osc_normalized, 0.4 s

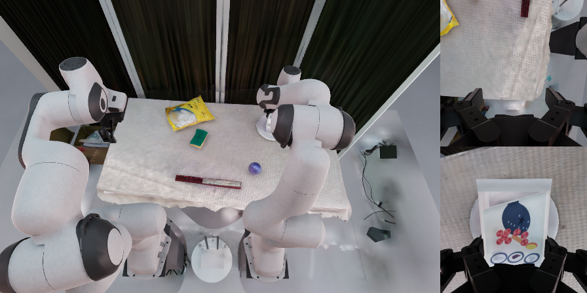R 597 -334 92, 0 0 -100, -26 -97 0, 70. L 332 345 353, 0 -1 -100, -100 0 0, 85. Camera -187 -43 1165, 49 0 -87, 1 -100 1

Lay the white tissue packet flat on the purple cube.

[0.003, 0.002, -0.050, -0.003, 0.001, 0.010, -0.99, 0.000, 0.000, 0.000, 0.000, 0.000, 0.000, -1.00]
